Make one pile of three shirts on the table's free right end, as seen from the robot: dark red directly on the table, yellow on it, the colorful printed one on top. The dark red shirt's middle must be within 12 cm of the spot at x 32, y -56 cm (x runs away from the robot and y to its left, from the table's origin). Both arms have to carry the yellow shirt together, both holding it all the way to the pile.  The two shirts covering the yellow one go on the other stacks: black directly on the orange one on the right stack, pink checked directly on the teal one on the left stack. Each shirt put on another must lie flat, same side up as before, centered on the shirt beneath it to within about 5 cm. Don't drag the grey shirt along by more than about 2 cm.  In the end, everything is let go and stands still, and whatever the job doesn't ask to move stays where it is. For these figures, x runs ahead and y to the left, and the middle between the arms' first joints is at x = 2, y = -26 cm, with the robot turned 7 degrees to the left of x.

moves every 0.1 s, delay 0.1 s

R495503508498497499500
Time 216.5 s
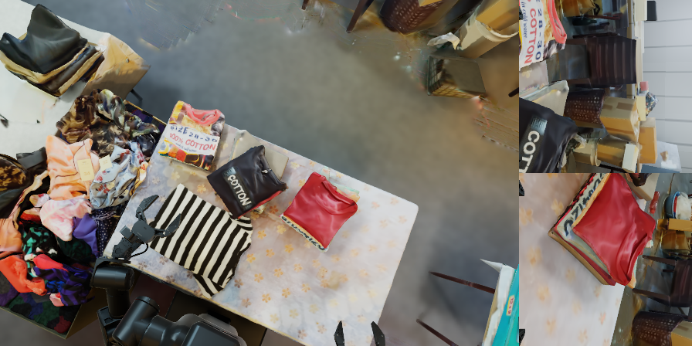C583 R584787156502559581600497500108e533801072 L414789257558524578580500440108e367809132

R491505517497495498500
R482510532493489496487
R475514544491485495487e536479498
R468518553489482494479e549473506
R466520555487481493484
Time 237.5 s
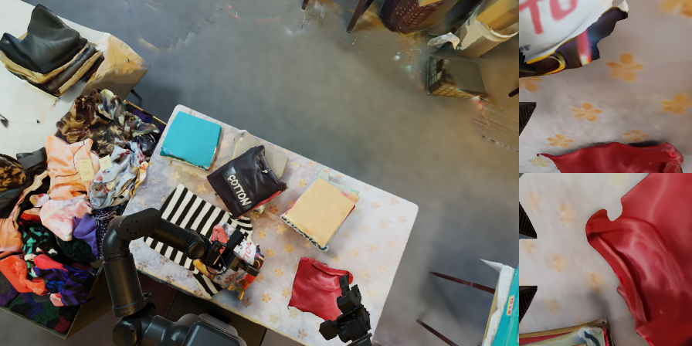C583 R585803181527591533436492576043e573724079 L492838182559570460559429462028e389739232

R488502511501500499500 L499470506501504500513
R484503515502500499500 L499460510502508500510
R477504520502500499500 L497465529506517501509
R475503523 L493473540508527503505e523469496
R469504527502500500500 L494481554510531503500
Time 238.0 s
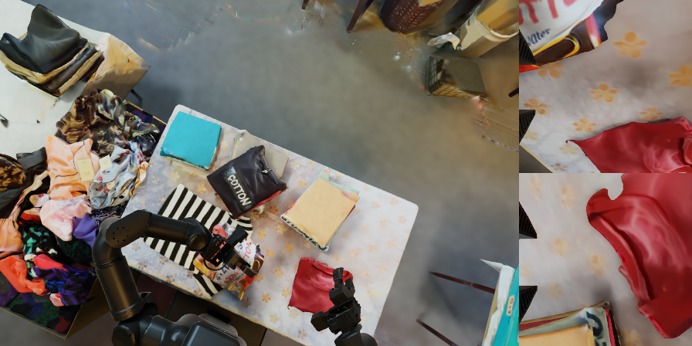C583 R580803188530589534437491577043e576728083 L489825184549573452555431452042e388729230

R468504530503501499500 L494484554509533503500
R465505531503500499500 L493487554509532505500
R465505531503500499500 L494487551509532504500
R466505531502501500500 L494486547508533504500
R465505531502501500500 L492485546507535505500
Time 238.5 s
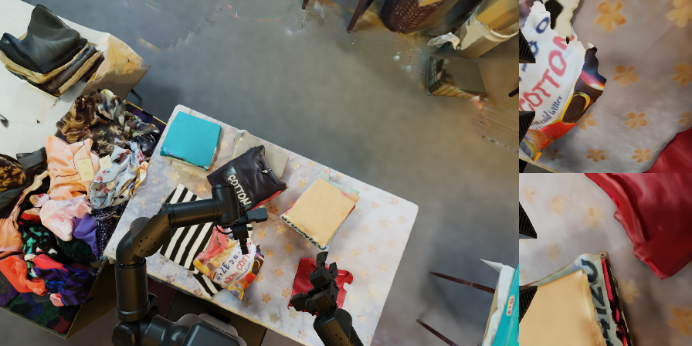C583 R565805202534587537439490579043e583746100 L481818210510583446518445419044e412723228

R466505531503501500500 L489484550508539506500e537493487
R466505531503500500500 L485484555510541506500e529494488
R467504530502500499500 L484486555511542504500e516495492
R467504530502501499500 L485489550510539502500
R467504531503501499500 L488493543508534497500
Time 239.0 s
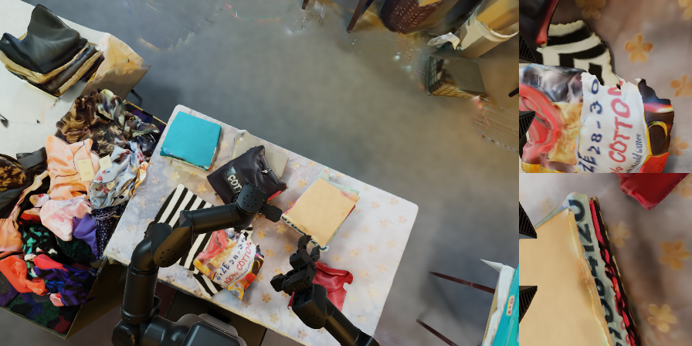C583 R547807219537584540441488580043e578767126 L474812236470590468460458419044e425720224

R469504531502501499500 L490496541508533493500
R470503530502501498500 L490497539507533490500
R471502531503501497500 L491499536506533488500e463502511
R471503530502501497500 L492499535506532487500e460505511
R471503530502501498500 L494501532505533487500
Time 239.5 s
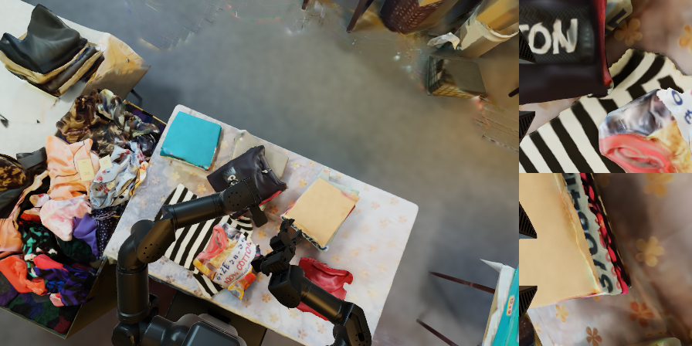C583 R531809234540581543443485581043e571765149 L468811258475597501413478456044e414719226

R471502530502501498500 L493501532506533488500
R471504530502502498500e472489538 L492499534506532488500
R472503529502501497500 L492498536506532488500
R473504527502501497500 L492499537506532488500
R476505525502502498500 L492500536505532488500
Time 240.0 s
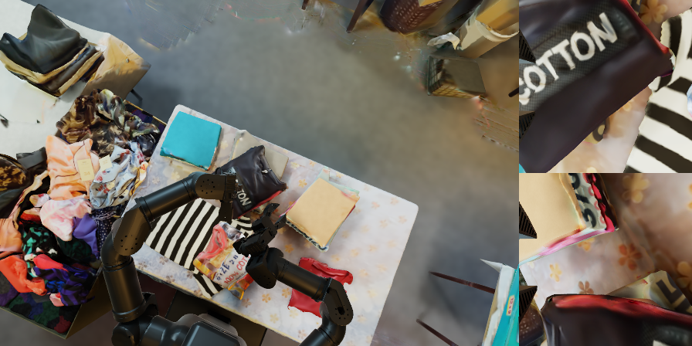C583 R517810248543579544444484582043e559761166 L465811274501598519401500510044e399721229

R478507522e474490523 L492499535505531487500
R482509519502501499500e477487519 L492499534505530488500
R486508517503501498500 L495499529505525489500
R492507508 L498498518503517493500
R496511504 L496503515502516494500
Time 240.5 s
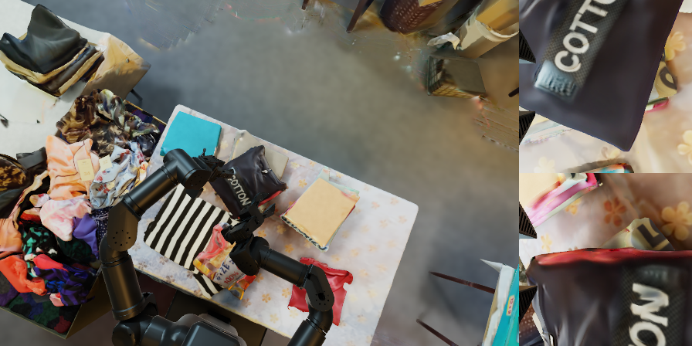C583 R506814259546576546446482582043e545758177 L461812293535592519426515566044e395727230

R497517504e492496506 L498506519503520492500
R498520501e492495506 L495518515502514495500
R501515501 L497527508501508497500
R502512500 L498526503500504499500
R500511499 L497521500
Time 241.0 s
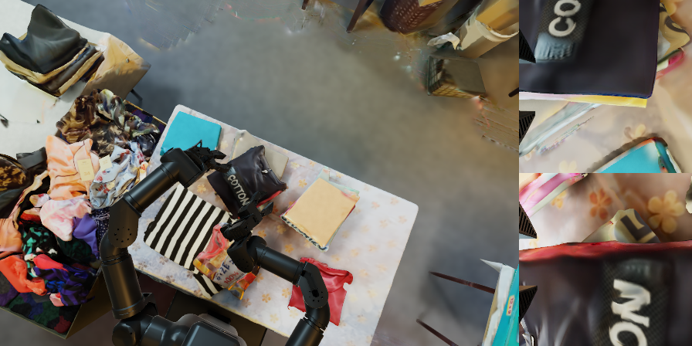C583 R505820261546576546446482582043e542758179 L460817299548587512446518582044e393731231

R500507499e497497502 L500509500
R501504499e498495502 L500503500
hold
hold
hold
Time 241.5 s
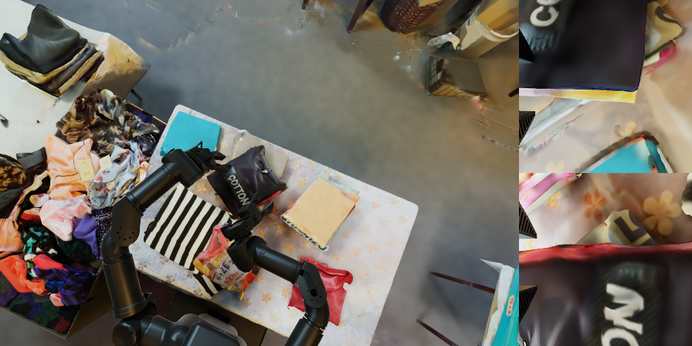C583 R505823261546576546446482583043e542757179 L459822299547587512446518582044e393733231

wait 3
R500501498 L500501500
R501503498 L500503499
R503505498 L500505497
R503506498 L500505497
R502506497e499493502 L500505496
R501506498e498492503 L500505496
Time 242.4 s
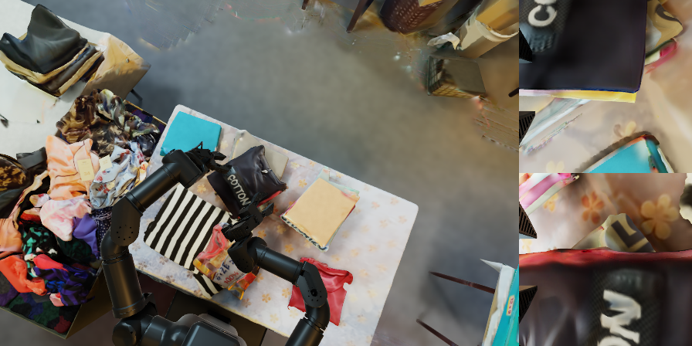C583 R506824260546576546446482582043e542758179 L459823299547587512446517583044e392733231

R502502500 L499506496
R501503499 L499506496
R501504499 L499506496
R501505500 L499506495
R500506500e496498502 L500507495
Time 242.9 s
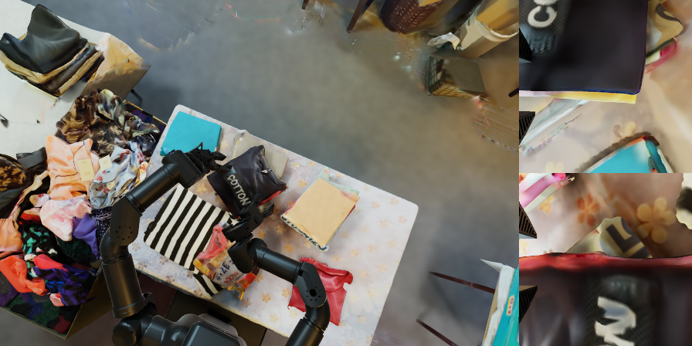C583 R506826260546576546446482582043e542756179 L460824299548587513446517583045e392734231

R501506500e496497503 L500508495
R501503501 L499507495
R501504502 L499507495
R500505502 L500507495
R500506500 L500507495
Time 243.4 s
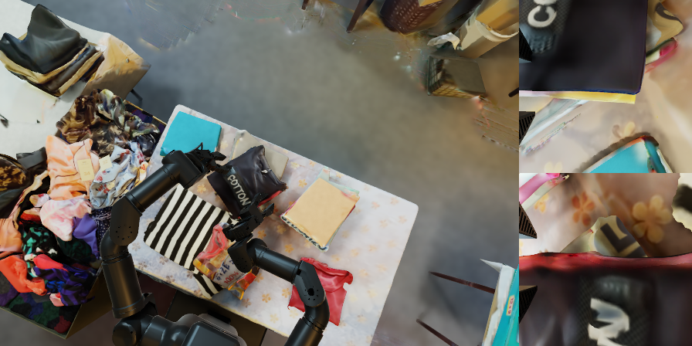C583 R506828260546576547446482582043e541756180 L460824299548587513446517583045e392734231

R500505499499500499460 L499505495499500500460
R499503498499500499460 L498504495499500500460
R500503498499500500466 L497504498499500501465
R501503498499500500485 L495505499500500502483
R501502499500500500491 L496506496499500502491
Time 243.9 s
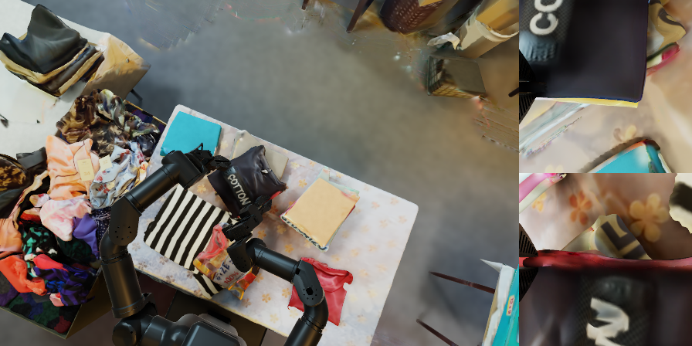C583 R506829260546576546446482582009e540756180 L460824299548586513446518582009e391734231

R501502499500500500491 L497506496499500501491
R500500500500500500491 L500500500500500500491
hold
L499500499
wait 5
R501489499 L498492500
R502478499 L497484501498499500491
